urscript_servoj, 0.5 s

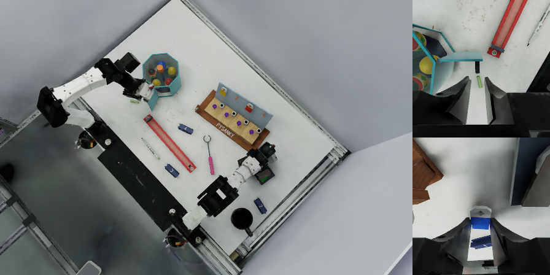R joints -2 120 85 -53 0 17, 365 -309 19, 4 0 -100, -32 -95 -2, 29. L joints -4 76 62 -61 32 61, 248 229 149, 17 -53 -83, -94 -34 3, 25. Camera 116 -321 1487, 15 16 -98, 72 -70 0
servoj([-0.0429, 2.0937, 1.4835, -0.9297, 0.0061, 0.2926]) # right
rq_move(172) # right
servoj([-0.0621, 1.3334, 1.0801, -1.0709, 0.5595, 1.0700]) # left
rq_move(183) # left

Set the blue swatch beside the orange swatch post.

servoj([-0.0353, 2.0912, 1.4546, -0.9292, -0.0125, 0.3136]) # right
rq_move(255) # right
rq_move(181) # left
